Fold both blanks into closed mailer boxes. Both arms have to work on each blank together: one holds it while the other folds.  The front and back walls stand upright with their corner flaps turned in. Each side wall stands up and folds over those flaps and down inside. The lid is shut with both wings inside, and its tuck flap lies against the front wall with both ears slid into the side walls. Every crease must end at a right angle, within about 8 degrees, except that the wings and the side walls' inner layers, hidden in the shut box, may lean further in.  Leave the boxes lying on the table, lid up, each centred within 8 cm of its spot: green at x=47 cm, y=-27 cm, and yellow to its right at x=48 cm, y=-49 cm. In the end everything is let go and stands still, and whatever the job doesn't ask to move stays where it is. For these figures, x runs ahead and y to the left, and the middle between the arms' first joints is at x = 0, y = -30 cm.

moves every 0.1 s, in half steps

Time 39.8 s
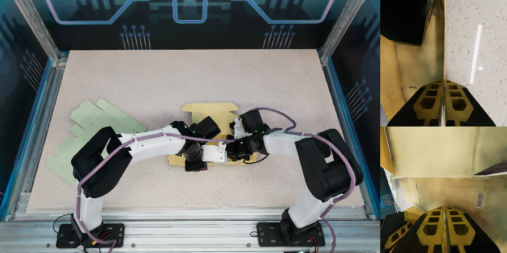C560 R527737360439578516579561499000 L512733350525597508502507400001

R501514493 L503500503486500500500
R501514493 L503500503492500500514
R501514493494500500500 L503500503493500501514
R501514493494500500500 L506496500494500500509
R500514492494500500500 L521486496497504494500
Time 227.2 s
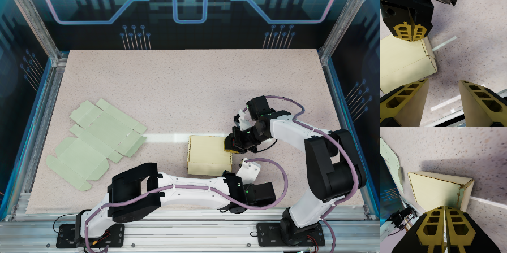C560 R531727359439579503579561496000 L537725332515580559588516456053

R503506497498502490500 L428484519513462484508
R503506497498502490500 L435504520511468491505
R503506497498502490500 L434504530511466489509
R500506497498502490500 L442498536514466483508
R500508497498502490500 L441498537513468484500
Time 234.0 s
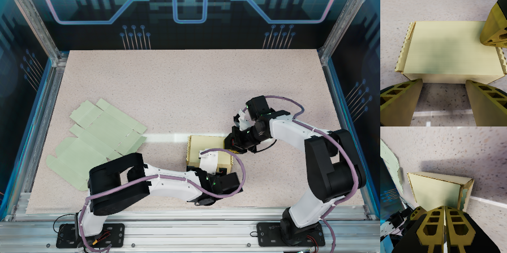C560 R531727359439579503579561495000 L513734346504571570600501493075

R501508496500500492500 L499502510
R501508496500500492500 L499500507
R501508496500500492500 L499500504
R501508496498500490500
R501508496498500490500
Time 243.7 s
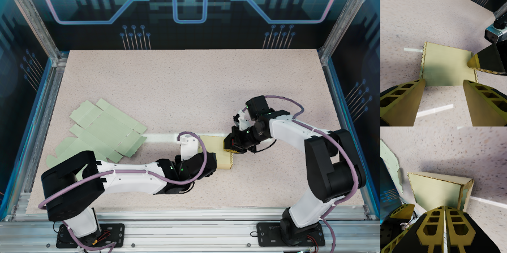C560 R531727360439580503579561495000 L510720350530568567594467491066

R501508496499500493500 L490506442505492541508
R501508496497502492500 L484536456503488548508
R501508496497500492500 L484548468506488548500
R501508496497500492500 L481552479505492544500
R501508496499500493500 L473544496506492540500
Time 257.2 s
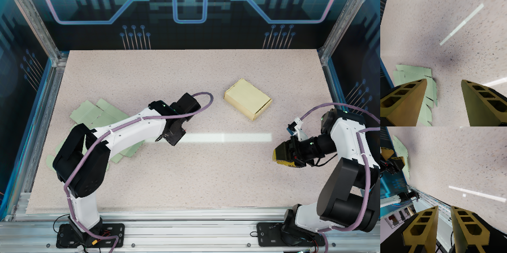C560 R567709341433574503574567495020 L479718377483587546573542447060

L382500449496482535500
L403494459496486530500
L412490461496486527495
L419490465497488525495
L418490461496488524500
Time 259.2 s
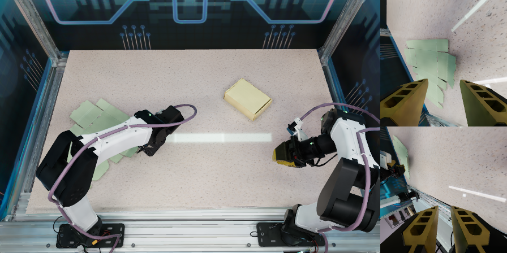C560 R567709341433574503574567495020 L458720368461582542569556454056

L481498487494498509500
L490502490496500504500
L497502494
hold
hold
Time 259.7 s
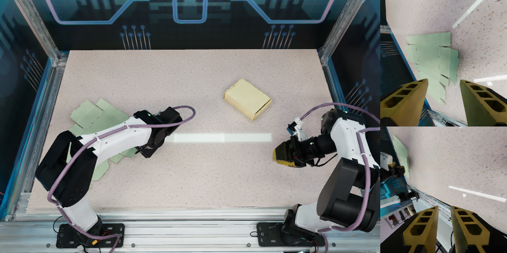C560 R567709341433574503574567495020 L455719367458582539567558453056

L503500503
L504500501
L503500503
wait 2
L503500503
hold
L497530503
L493552504
L492564506
L502562510501502499495
L511558514503502497495
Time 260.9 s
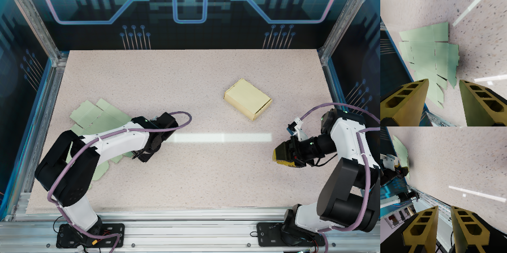C560 R567709341433574503574567495020 L452726365457582538567558453052

L513550513
L509542511500502500494
L504534513500502500495
L499534513500502500494
L494534511499502501494
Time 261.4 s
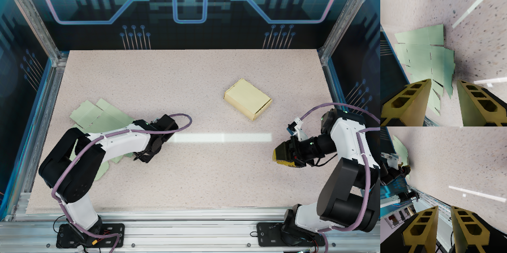C560 R567709341433574503574567495020 L452730367458582540568557454043

L496530510499502501494
L499530510499502501494
L497530511497502503494
L497530509497502503494
L494524509497502503494
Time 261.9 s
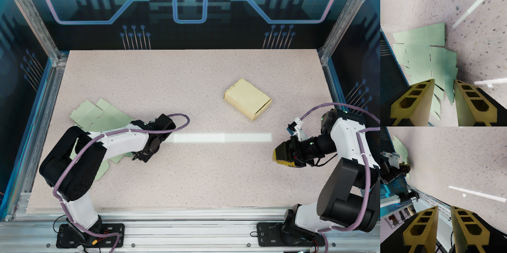C560 R567709341433574503574567495020 L451732368458581540568558454032

L496516507497502503494
L496514507497502503494
L500514506499502501494
L503514506499502501494
L504514504499502501494
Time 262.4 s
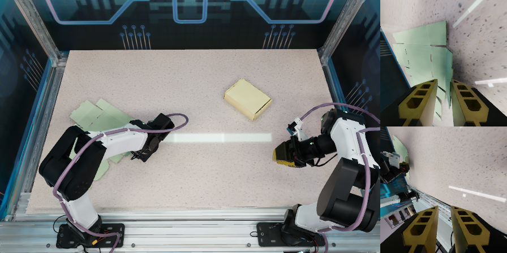C560 R567709341433574503574567495020 L450733369458581540567558453021

L504514504497502500494
L504514504497502500494
L503514503497500500494
L503512503499500501494
L503508500500500500495
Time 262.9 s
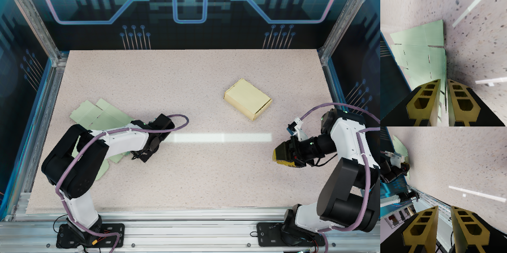C560 R567709341433574503574567495020 L450734369457581539566558452010

L503502503501500499495
L501498501501500499495
L501498499500500500495
L501500499
hold
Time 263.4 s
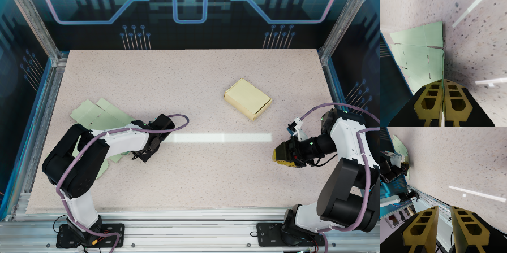C560 R567709341433574503574567495020 L450734369458581540567558453001

hold
hold
L501500499500500500507
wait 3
L511492486500508500500
L522486471501516501500
L536486449503532503500
L547482432506544503500
L535478450507536501500
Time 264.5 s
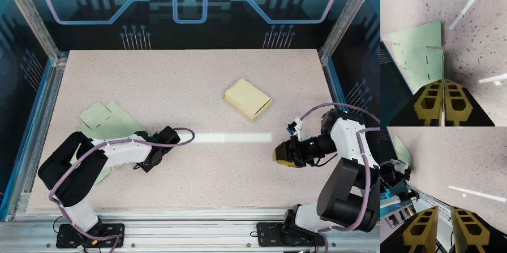C560 R567709341433574503574567495020 L456735360463582544557558442001

L534480457508536500500
L535484459510540501500
L539486446511550503500
L546486442513556501500
L543484450514554500500
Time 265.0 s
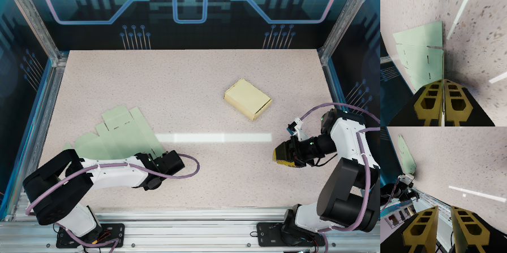C560 R567709341433574503574567495020 L463734348476580555537560429001

L542484454514554500500
L542484460513554498500
L542484463514554497500
R479506521506490500506 L539484468514550497500
R458510540510480501506 L537486474514546497500
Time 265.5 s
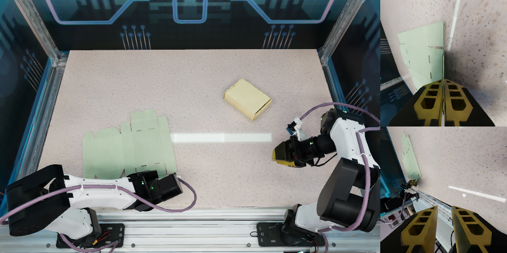C560 R567709341433574503574567495022 L469734338494578562514562423001

R447512554513476501500 L534486480513540496500
R444514571514476506505 L532486484513540496500
R443516581516478507505 L535486484511540494500
R441514580517478508500 L535486484511540494500
R439514580520478508506 L538488484510540493500
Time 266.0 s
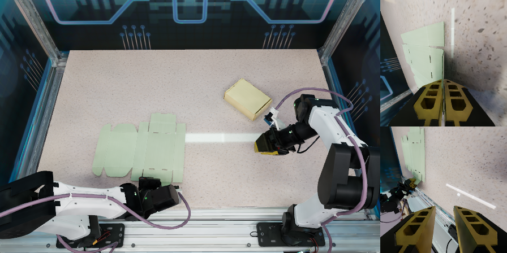C560 R555711349433574494573567515030 L473734334509576565494565424001

R436514583520476508506 L539490483508542491500
R437514578518476510500 L541490484506542491500
R434516578518476510505 L545494483504544490500
R433518577518474510505 L549498481504546490500
R436516574518474510500 L549500481503546489500
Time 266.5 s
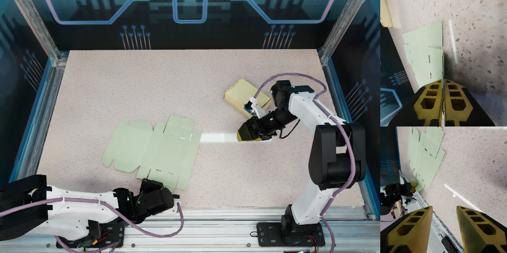C560 R544714362433574489568566533040 L476735331522574564478568430001

R431518576520470511505 L549498484503542489500
R431520573520470511505 L547494487501538487500
R433520569518470510500 L541496487501532487500
R431522567518468510506 L532492487504524496500
R433522566517468511506 L527488490506516503500
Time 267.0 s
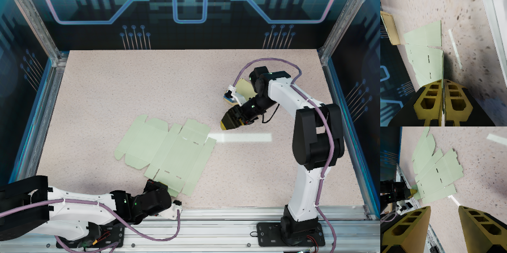C560 R531716377434574485557562554049 L481735329534572561466570437001

R437524559514468508500 L523486491506512508500
R455522534507476507500 L521488493506510508500
R463522520503480506505 L516486496507508510500
R469522514499482504505 L510486498507504510500
R468524519499482504500 L508486497507504510500
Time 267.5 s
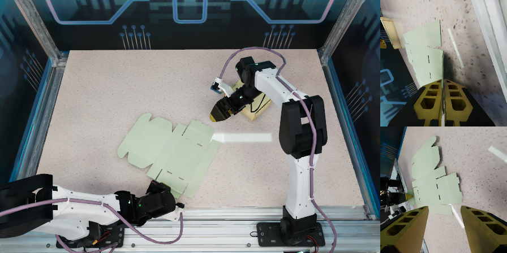C560 R523717386434574484548558566055 L483735328532572562461570440001

R469528514499484504500 L507486499507504510500
R475528506496486504500 L507486499506504508500
R480524503494486503500 L506486500506502508500
R480524506494488503500 L506488500504502507500
R479524504494488503500 L506488500506502506500
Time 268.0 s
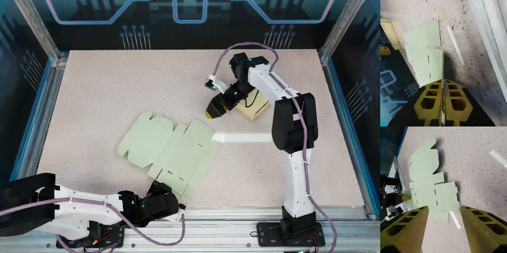C560 R519717389435574482544556570055 L483734328529572563457569441001

R479528502494488503500 L507488499506502506500
R482528499494490503500 L507488499506502506500
R487526496494492503500 L507490501
R490526493493494501500 L506492503
R491524494493494501500 L504492504
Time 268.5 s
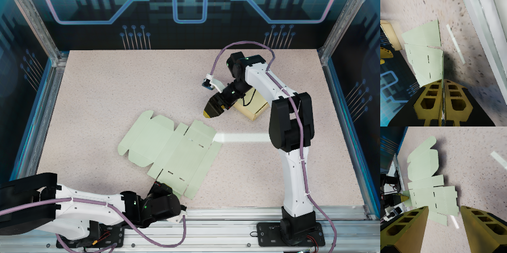C560 R517718390435574481541555572055 L483734328527572564454568443001

R491524494493496501500 L506492503
R491524494493496501500 L506492503
R493524493493496501500 L504494501
R494514494494498503500 L504496501
R496502499
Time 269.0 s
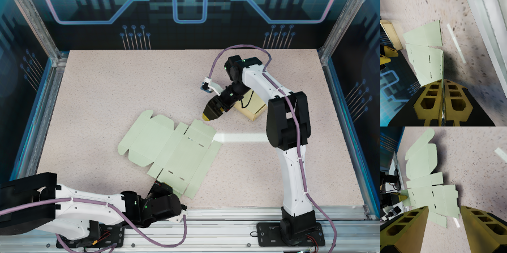C560 R517722390436573477540558571055 L483733328527571564454569443001

R499494501
R499494501
hold
hold
hold
R490520504497494492500
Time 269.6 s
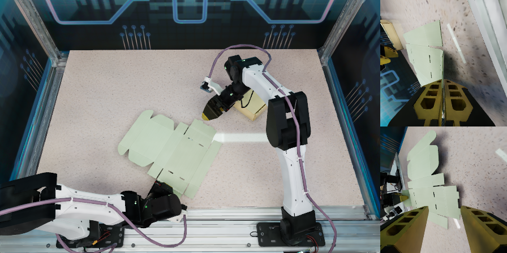C560 R516721390435572477539558571055 L484733328527571565454569443001

R482536507496490487500
R477552506491488483500
R489554494490490482500
R499550493491494483496
R506540497496498487500
